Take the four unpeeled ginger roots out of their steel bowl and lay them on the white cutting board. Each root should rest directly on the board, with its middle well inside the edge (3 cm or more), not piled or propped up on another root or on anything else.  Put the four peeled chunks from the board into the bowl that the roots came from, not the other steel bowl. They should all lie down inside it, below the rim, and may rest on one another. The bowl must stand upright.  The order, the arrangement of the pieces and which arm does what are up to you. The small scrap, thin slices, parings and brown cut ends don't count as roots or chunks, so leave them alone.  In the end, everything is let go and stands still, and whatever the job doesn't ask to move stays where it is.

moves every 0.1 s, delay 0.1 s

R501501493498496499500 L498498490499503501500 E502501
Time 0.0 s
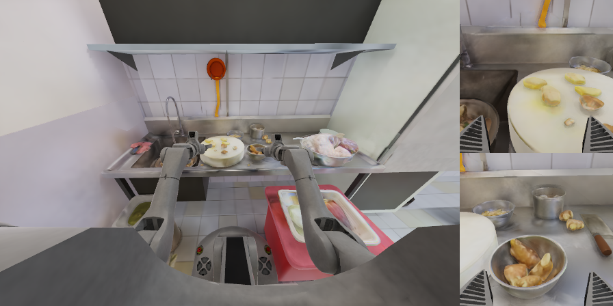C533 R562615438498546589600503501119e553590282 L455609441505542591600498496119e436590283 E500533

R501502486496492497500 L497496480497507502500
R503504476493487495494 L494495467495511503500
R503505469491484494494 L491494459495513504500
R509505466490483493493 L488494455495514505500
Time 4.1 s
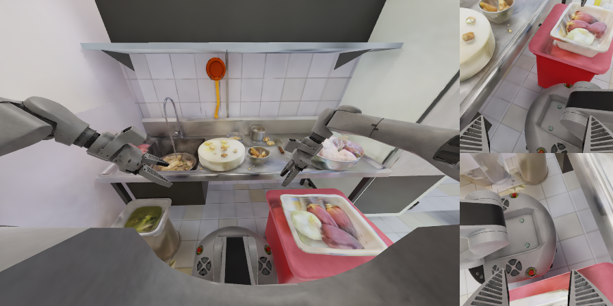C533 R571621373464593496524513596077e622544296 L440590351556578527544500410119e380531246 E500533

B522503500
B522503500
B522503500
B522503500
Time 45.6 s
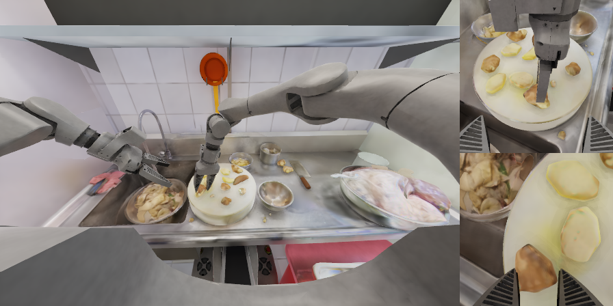C533 R465623357471596494587528541049e556520325 L439588347556578527544500410119e378530242 E500533

R502508497499500500516
R501503499500500499515
hold
hold
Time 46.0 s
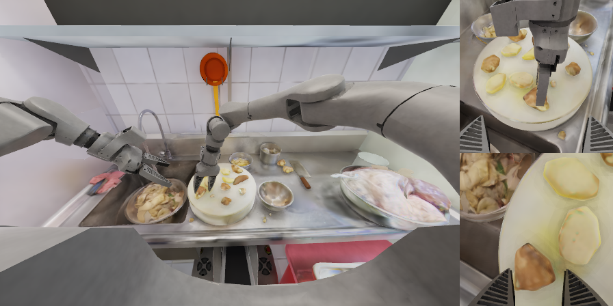C533 R466625357472596494587528541063e556523325 L439588347556578527544500410119e378530242 E500533

hold
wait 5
R502491501
R505482501
R517472503501499501500
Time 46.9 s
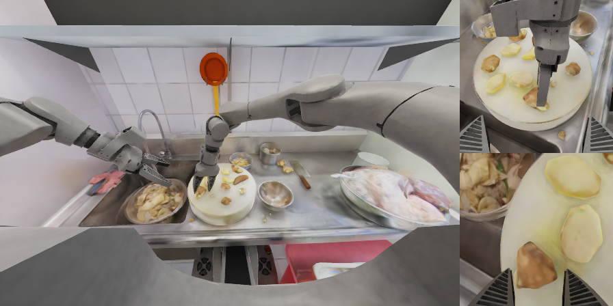C533 R466623356472596493587528540063e559522325 L439588347556578527544500410119e378529242 E500533

R527468505502497501500e531487503 Le499487498
R545475507503494500506e543492500 Le499485498
R561490505504491500506 L500504497
R565494502504490501507
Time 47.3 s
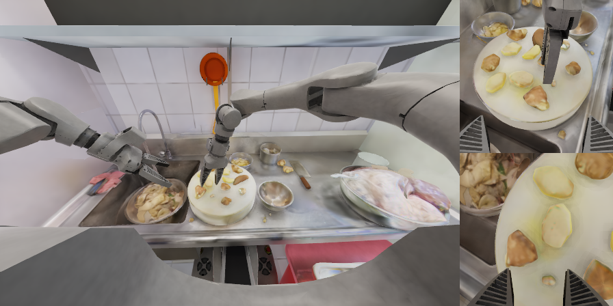C533 R482615358472596495583526549067e572518325 L439589346556578527543499410119e378527241 E500533

R564491502504491501505 L501498501
R564492503504491501506 L503501503501504501500
R564492503504490501505 L506503505501508503500e501479511
R565493501503491500506 L509505509503513505500e503470522
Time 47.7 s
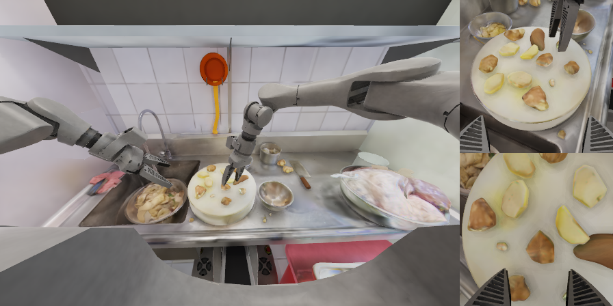C533 R507611360472596498574523563074e592518320 L440589347556579525539501408119e379523244 E500533

R566496498502491500505 L512508511504517507500
R565497498502491501507 L514509513504520509491
R565498495502491501505 L515507516505522510491
R565499494502491500506e539497468 L515496527509525511492e502507548
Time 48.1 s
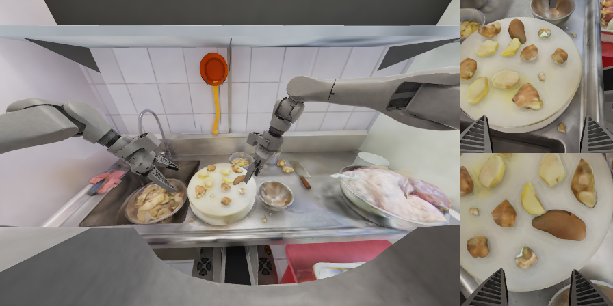C533 R533609362471596500564519575081e608519311 L444598348554584512518503402109e380516255 E500533

R564499493502491500505e538488465 L519492532511530512500e504498556
R561490502504490502506 L524493535512535513493e507486565
R559488503505490502505 L527494537513539515500e512474573
R559488503505491502506 L528494538514543517494e518462579
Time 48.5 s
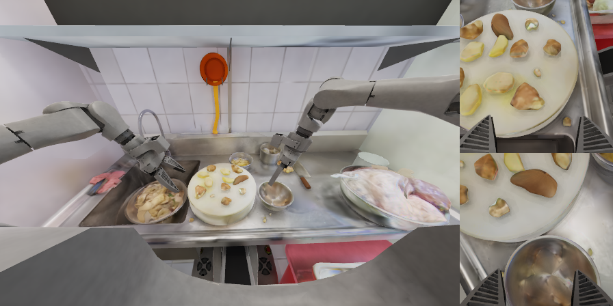C533 R560610361472596499552516584088e621518297 L448602351550586505499507400100e381518266 E500533

R559488504505491502505 L527494540514546519500e525455583
R560489504505490502507 L526496540515549521493e533449585
R560490504505491502505 L523496541516550523495e541445584
R552492503504492502505 L518497540516550524494e547444580
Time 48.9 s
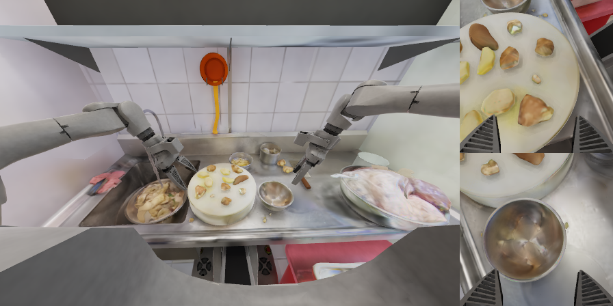C533 R585607362471596501539511591095e629518284 L457606357543590497468512406090e387513284 E500533

R545494502503493501500 L514496540515548523500e552447573
R534496501503495501500 L512495539514543521493e554455561
R525497500502496501500 L517492536512535515495e549469545
R513498499 L523497526508527509493
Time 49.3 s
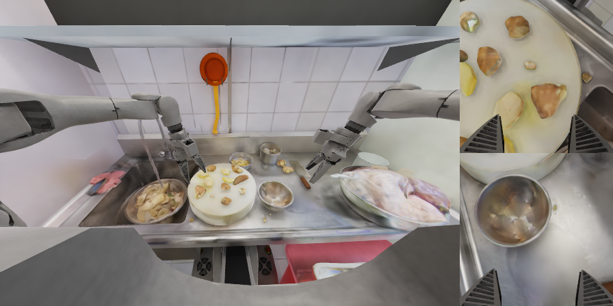C533 R599605363469595502531508595098e632519278 L461608368515599495421509439081e402502305 E500533

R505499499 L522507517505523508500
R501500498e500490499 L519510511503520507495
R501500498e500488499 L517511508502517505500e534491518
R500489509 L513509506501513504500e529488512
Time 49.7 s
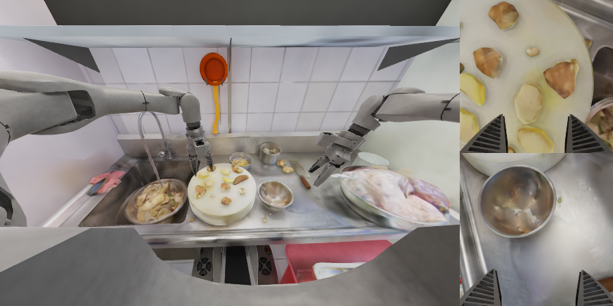C533 R600606362469595501531510595098e632519277 L466613373502600497407500464073e415499314 E500533

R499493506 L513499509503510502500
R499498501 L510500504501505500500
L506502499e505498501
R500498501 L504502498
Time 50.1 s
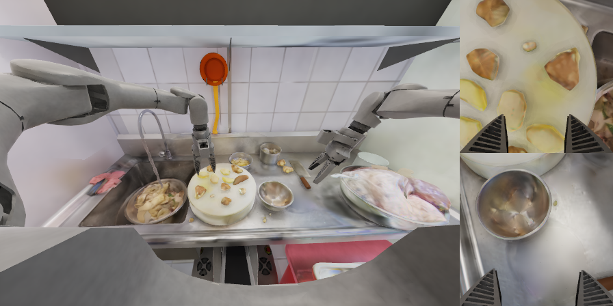C533 R600605363469595501531509595098e632517277 L468613376498600500404498472073e422496317 E500533

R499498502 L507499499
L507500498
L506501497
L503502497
